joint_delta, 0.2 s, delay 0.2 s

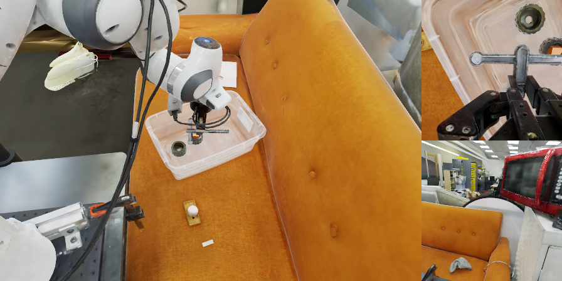R joints 44 58 4 -100 1 154 50, 401 449 199, -9 -1 -100, 10 99 -2, 16. Camera 360 -199 984, 7 60 -79, 99 -12 0

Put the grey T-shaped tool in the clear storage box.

R506626505612500520494484
